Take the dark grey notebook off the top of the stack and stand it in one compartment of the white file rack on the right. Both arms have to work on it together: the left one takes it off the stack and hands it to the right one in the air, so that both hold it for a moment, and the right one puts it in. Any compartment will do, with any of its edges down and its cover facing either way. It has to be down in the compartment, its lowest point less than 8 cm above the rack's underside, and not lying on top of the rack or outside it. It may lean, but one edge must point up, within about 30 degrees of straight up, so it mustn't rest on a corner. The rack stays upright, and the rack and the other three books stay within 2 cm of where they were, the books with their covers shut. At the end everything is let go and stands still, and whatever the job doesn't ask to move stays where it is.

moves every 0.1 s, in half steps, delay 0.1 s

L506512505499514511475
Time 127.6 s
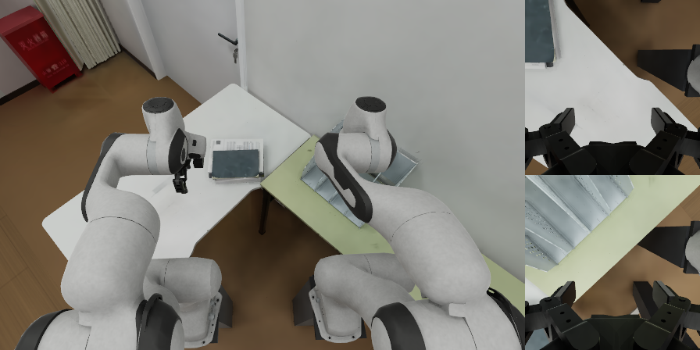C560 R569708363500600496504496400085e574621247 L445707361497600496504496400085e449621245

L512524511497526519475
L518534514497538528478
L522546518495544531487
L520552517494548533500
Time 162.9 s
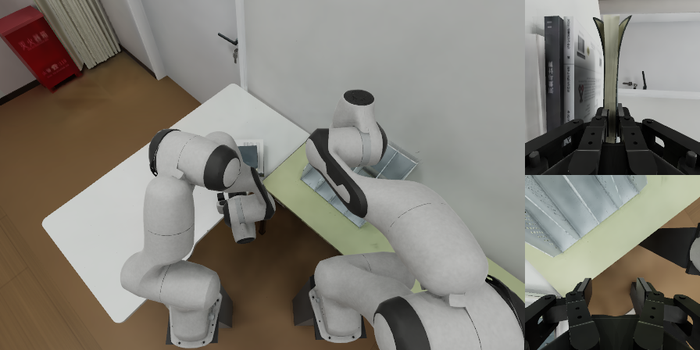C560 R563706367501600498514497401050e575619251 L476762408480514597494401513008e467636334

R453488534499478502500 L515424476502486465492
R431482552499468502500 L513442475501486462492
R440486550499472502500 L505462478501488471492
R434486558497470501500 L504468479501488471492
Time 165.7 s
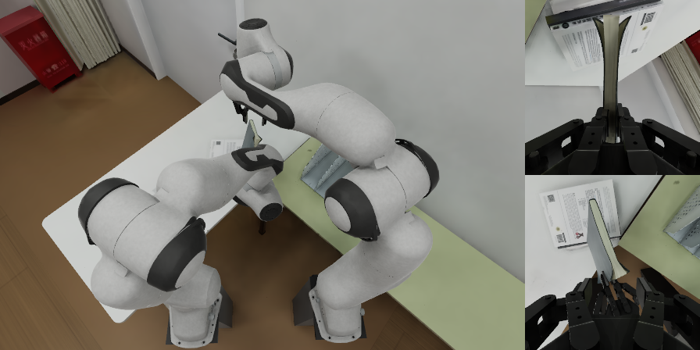C560 R500689408500600495599499484050e560617307 L495730396478550584405470493008e457613284

R472502533497460501500 L514470489500482464492
R476504528497470501500 L511476492501486471492
R483506525497474501500 L508478493502486474492
R487506520497474501500 L509480491501486476492
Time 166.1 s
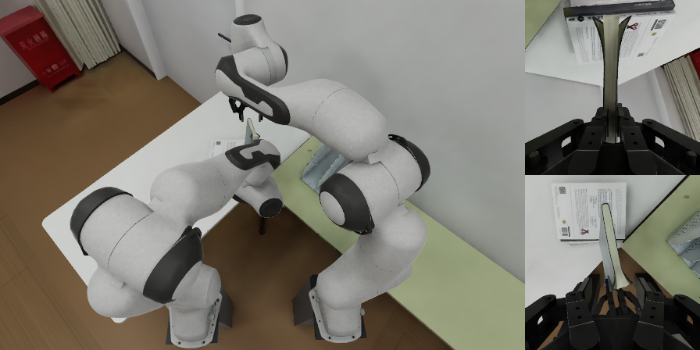C560 R497689410500600495600500501050e558619311 L497726395481553583402484488008e456613280

R487506520497472501500 L510482489500486473492
R488504519497472501500 L512480490500486473492
R488506519498472499500 L512478490500486473492
R491506518498478499500 L509482491502488479492
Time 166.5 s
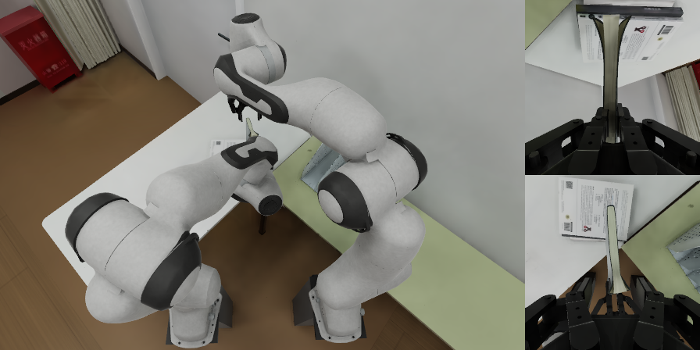C560 R496688411501600494599500511050e558619312 L498724395483556581401492485008e456613278

R491506518498484499500 L506488492501490485492
R494508517497490501500 L504492493501492489492
R494508517497492501500 L504498493502492492492
R494508517497494501500 L501498494502492492492
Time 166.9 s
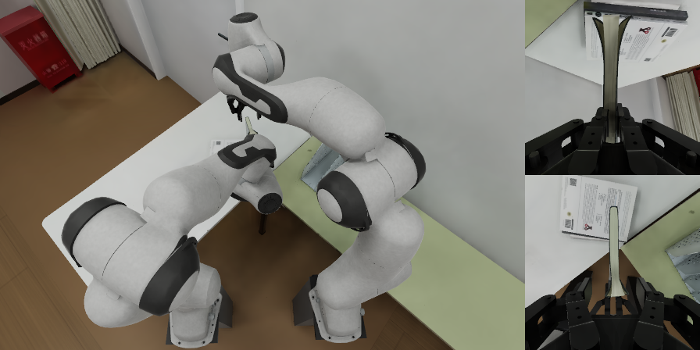C560 R496688411501600494599500516050e557619313 L499723394484556581401497483008e455613276

R494508515 L501498494502492492492
R494506515 L501498494501494494492
R496506512 L500498496
R498502508 L499498497
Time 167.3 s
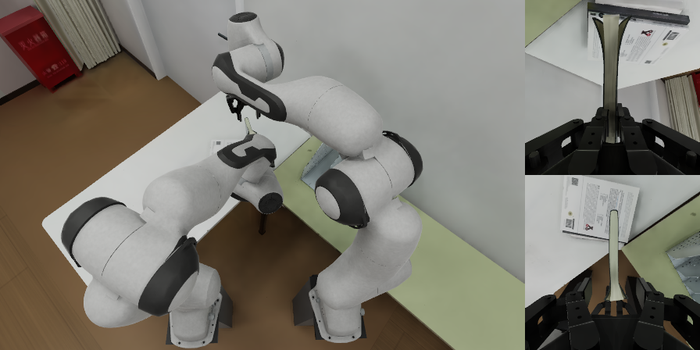C560 R495689412501600493598500518050e557620314 L500723394484557581402500481008e455613276

hold
L496498500
R502496496 L496498500
R502498496
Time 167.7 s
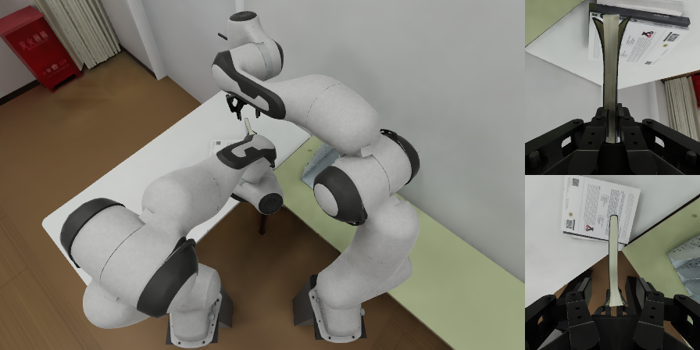C560 R495689414501600493598501519050e557621316 L499723394484557581402501480008e455613276

R502500496
R502500496
R502500496
R502500496
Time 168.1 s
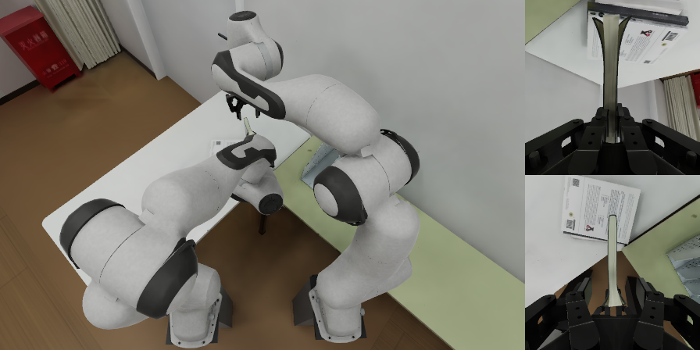C560 R495689413501600493598501519050e557621316 L499722394484556581402501480008e455613275

R502500496
R502500496
R502500496
R502500496
R502500496
R502500496
R502500496
R502500496
R502500496
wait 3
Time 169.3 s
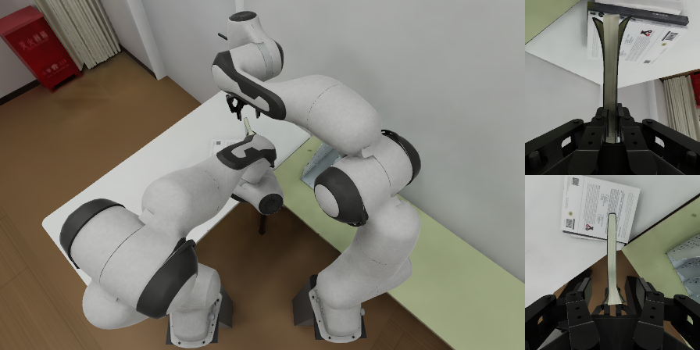C560 R495689413501600493598500519050e557621315 L499722394484556581402501480008e455613275

hold
hold
R498530499
R496556498503500499500
R496564498
